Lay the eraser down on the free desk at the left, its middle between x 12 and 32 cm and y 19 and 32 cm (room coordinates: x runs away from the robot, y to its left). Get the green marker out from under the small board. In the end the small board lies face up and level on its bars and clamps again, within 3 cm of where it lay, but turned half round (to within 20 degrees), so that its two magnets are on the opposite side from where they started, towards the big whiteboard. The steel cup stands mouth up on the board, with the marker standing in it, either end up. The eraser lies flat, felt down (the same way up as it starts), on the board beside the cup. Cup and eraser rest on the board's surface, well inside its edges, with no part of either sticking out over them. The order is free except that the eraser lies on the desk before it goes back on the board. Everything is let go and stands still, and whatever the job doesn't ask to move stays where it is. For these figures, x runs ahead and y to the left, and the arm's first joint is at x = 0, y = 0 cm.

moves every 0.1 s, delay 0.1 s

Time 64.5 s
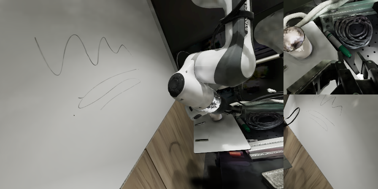C511 R571584367555571544556508417027e607440343

R512505490503470500500
R512505491503470500500
R512507493504471500500
R512509494505472501500
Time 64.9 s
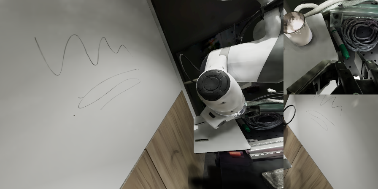C511 R574586363542570558576508435027e609440340

R512513498507472501500
R512517501509473501500
R511521505510475502500
R510523506509478501500
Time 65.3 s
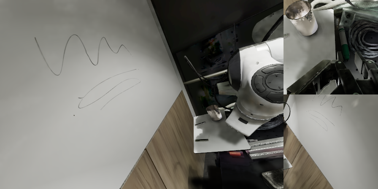C511 R577590362524566572591512459027e610440337

R508522505508482501500
R505517504506488500500
R503514503505490500500
R501512502505491501500
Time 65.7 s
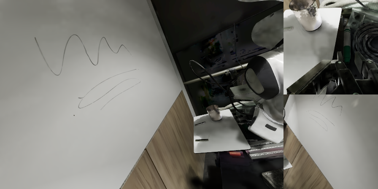C511 R581596363510561579596514476027e604442334

R501511502505491501500
R502511502505491501500
R502511503505491501500
R502511503505491501500
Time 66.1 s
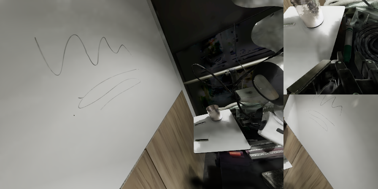C511 R581599364504558581598515484027e599444331

R501509503505492501500
R500506503504494501500
R498503503503496501500
R496501502503497501500
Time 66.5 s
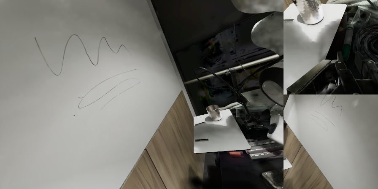C511 R583601364500556583598515490027e594446328

R494499502503498502500
R494499502503498502500
R494499502503498502500
R494499502503498501500
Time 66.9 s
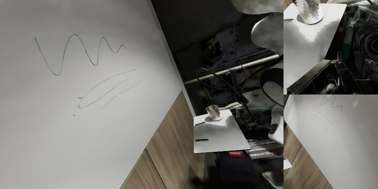C511 R583601364499556583598515491027e594447328

R495499502
R496499502
R498499502
hold
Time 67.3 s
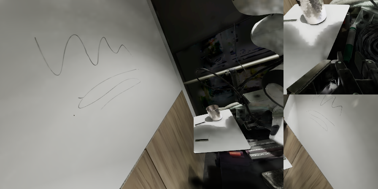C511 R582601364497554584598516493027e593448327

hold
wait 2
R501501502
R501503504
R503507506499500501500
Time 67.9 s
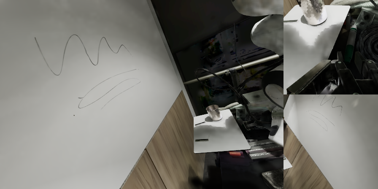C511 R582601365497554584598516493027e592448327

R504511509
R506514509
R507516508
R506516506
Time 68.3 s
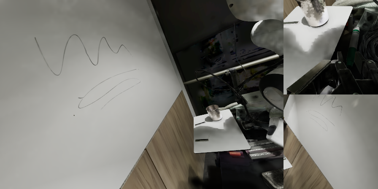C511 R581603368495553585598518495027e589450326

R505517504
R504517502497502499500
R505516502497502499500
R505515501497502499500
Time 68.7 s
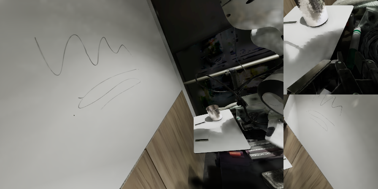C511 R581606370494552585598519496027e585453325

R505515501497502499500
R505514501496502499500
R505514501496503498500
R505514501496503498500
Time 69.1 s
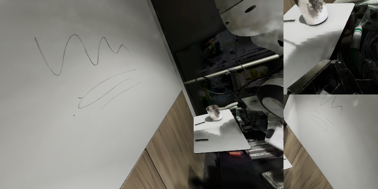C511 R581608372493551586598519496027e582455324

R505514501496503498500
R506512500496503499500
R506511499496503499500
R505510497496503498500
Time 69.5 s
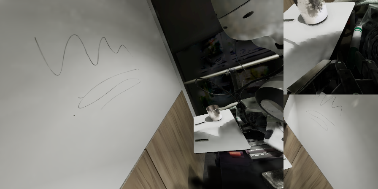C511 R581609373493551586598519496027e580456324

R505510497496503498500
R505509497496503498500
R506508497496503498500
R505506498497502499500
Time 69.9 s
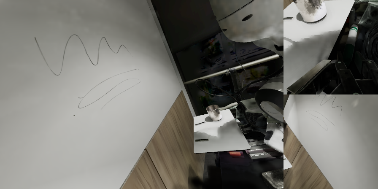C511 R582610372495552585598518495027e579457324

R503503499
R502501499
hold
hold
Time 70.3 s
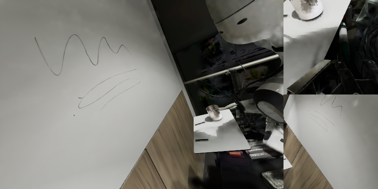C511 R582611372496554584598518493027e579457325

hold
R501500500
hold
R501500502
R501500503
R501500505
R502500506
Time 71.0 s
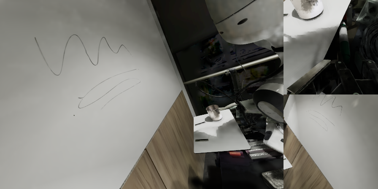C511 R582612372496554584598518494027e578457325

R502500506
R502499505
R502499505
R502499505
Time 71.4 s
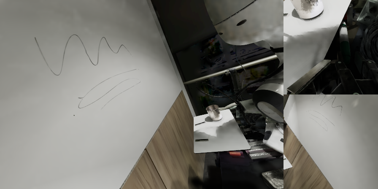C511 R582612373495554584598518494027e578458326

R502499505
R502499504
R502499503
R502499502
R502499502
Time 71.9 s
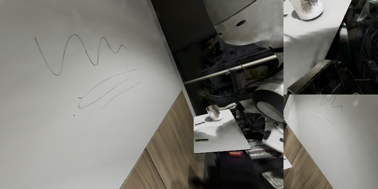C511 R582612373495554584598518494027e578458326

R502499502500501500473
R502499502500501500473
R501499502500501499475
R499500500500500500482
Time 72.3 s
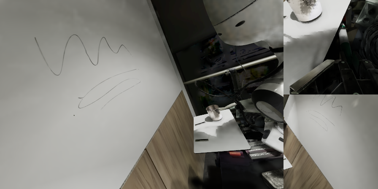C511 R583612374496554584598518493018e578458326

R499500500500500500482
R499500500500500500482
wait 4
R499498497
R498497494500501500490
R498493487500502500490
R497489480500504500490
R494485474500504499490
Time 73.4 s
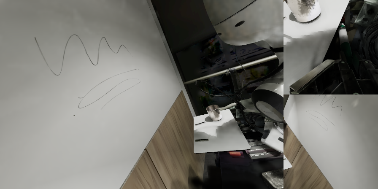C511 R583611373498554584598518491018e579457326

R492481471500504499490
R489478470500505499490
R488475470501506499490
R489478478502503499490
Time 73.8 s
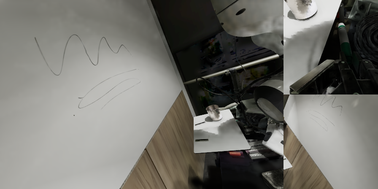C511 R583609366505555583597518483018e582454326

R492482486
R495487493
R498489496502498499490
R498490496502498499490
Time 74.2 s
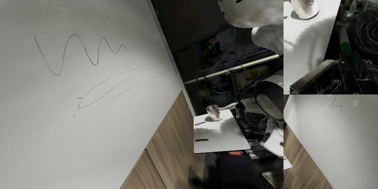C511 R581606362507556583596518479018e586452326

R498490496503498499490
R498491497502498499490
R498494497
R499496498
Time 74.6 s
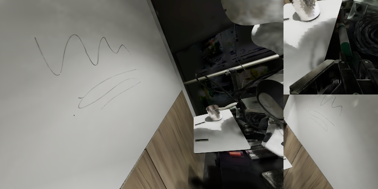C511 R581605362507555583596518481018e587451326

R500498499
hold
hold
hold
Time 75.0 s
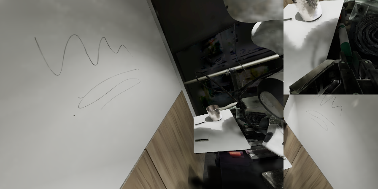C511 R580604361506554584597518482018e588450326

hold
hold
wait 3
R500494498497503499490
R499488496494505498490
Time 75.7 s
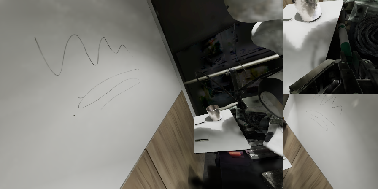C511 R581604361506554584597517481018e589450326

R495473495489507496490
R491461495484508495490
R482448503483504495490
R474439511483499497490
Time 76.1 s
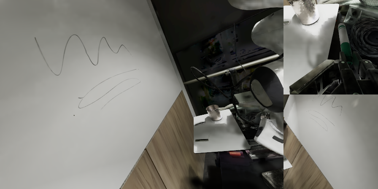C511 R580597359515559579596510474018e599445331

R469434519485495498490
R468431524487494498490
R472436526486494499490
R476443526485494500490
